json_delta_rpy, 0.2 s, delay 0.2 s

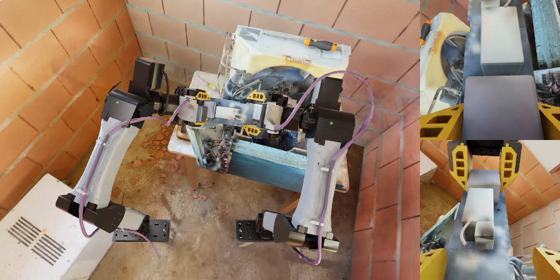R 249 -128 424, 41 85 -33, 75 -11 65, 65. L 278 -9 397, 21 -86 -46, -78 14 -61, 45. Camera -100 -20 916, 47 -1 -88, 0 -100 1

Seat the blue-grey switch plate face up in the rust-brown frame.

{"right": {"position": {"x": -0.6, "y": 0.1, "z": -0.3}, "rotation": {"roll": -0.2, "pitch": 0.2, "yaw": -0.2}, "grip": 0.71}, "left": {"position": {"x": 0.4, "y": 0.2, "z": -0.2}, "grip": 0.00}}
